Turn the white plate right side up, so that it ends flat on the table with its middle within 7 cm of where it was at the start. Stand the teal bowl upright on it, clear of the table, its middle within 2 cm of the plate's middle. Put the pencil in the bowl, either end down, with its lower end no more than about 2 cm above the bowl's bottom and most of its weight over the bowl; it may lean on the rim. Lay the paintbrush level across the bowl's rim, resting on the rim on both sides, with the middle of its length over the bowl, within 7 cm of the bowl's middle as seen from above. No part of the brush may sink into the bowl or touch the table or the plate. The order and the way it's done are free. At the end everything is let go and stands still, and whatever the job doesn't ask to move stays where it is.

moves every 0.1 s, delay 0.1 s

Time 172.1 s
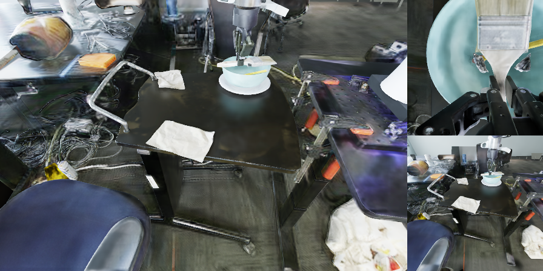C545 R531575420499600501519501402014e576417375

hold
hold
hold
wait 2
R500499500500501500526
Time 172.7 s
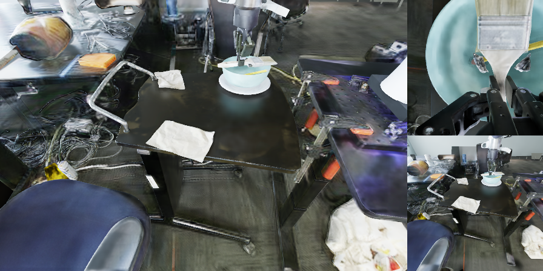C545 R531576420499600501519501402014e576417375

R500499500500501500526
R500499500500501500525
R500499500500500500516
R500499500500500500507
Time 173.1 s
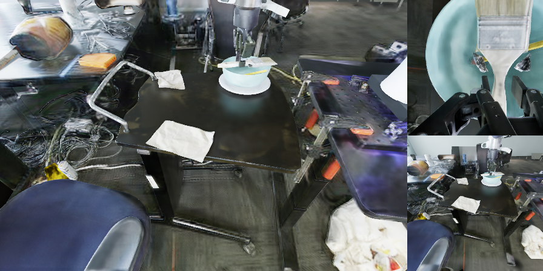C545 R531576420499600501519501402036e577417375

hold
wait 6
R500477500
R500455500
R501434498
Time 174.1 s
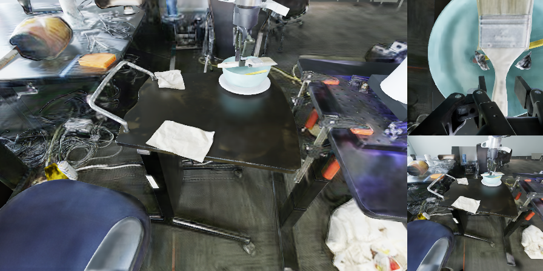C545 R531574421499600502519502402039e578416374

R503421494
R505417491
R507417490
R508442491
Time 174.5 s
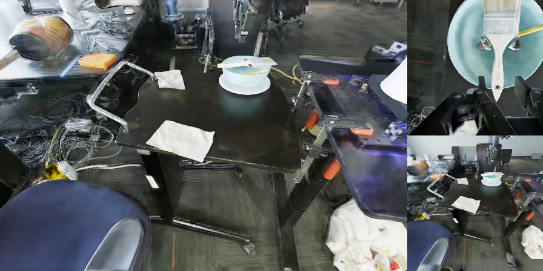C545 R529553422498600502520502402039e592407368

R508466493
R508488495499502497500
R508500497500501496500
R506504500500501496500
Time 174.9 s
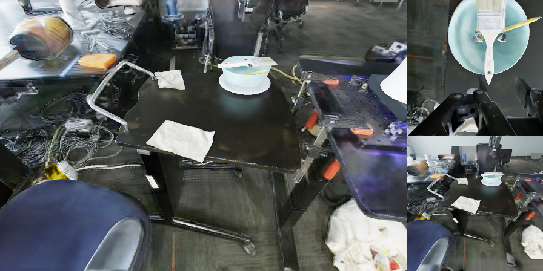C545 R530541420496600500519501402039e604402365

R503503501500501497500
R500501503
R499500504
R498500504
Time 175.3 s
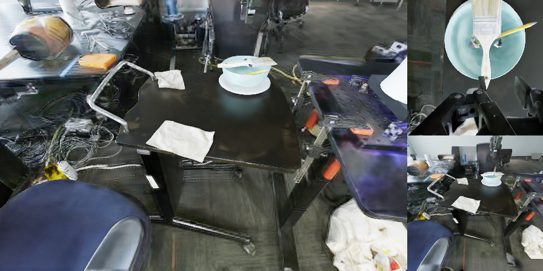C545 R532542419499600500518500402039e604402365

R497500504
R497500503
R497500502
hold
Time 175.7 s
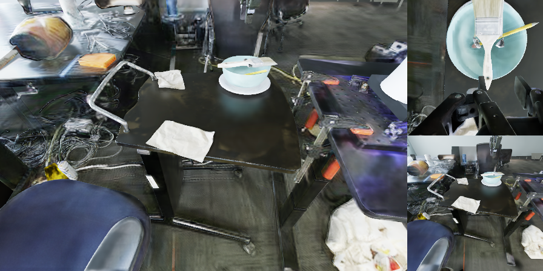C545 R531542420500600500518500402039e604402365

hold
hold
hold
hold
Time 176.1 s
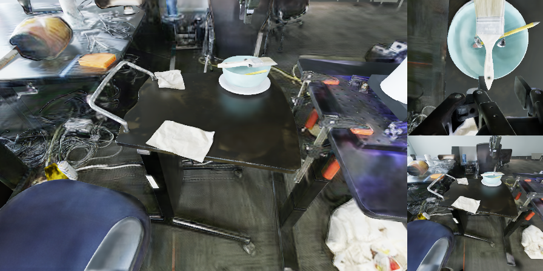C545 R531542420500600500518501402039e603402365

hold
hold
hold
hold
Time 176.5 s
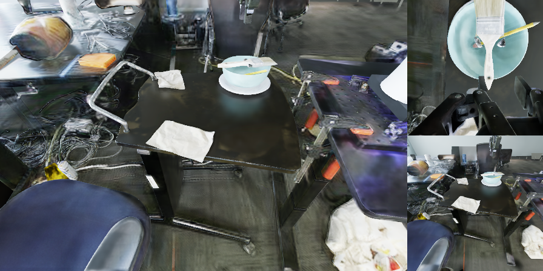C545 R531542420500600500518501402039e603402365

hold
hold
hold
hold
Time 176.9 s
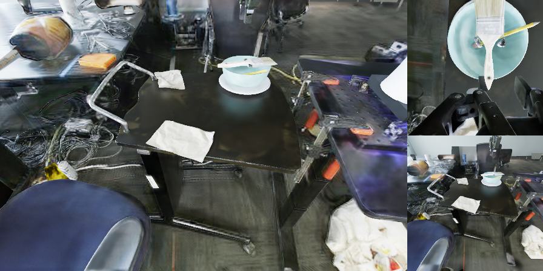C545 R531542420500600500518501402039e603402365

hold
hold
hold
hold
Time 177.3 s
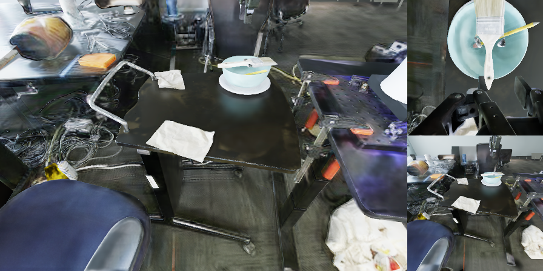C545 R531542420500600500518501402039e603402365

done
